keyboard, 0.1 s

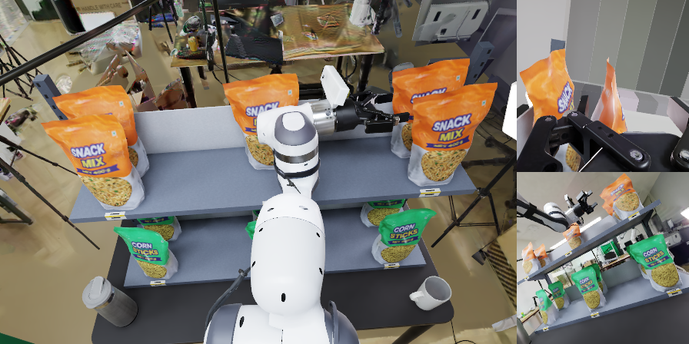R 317 478 587, 99 -7 10, 9 -16 -98, 88. Camera 1182, -4 77 64, 100 5 0

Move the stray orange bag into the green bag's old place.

> a2 s3 x1
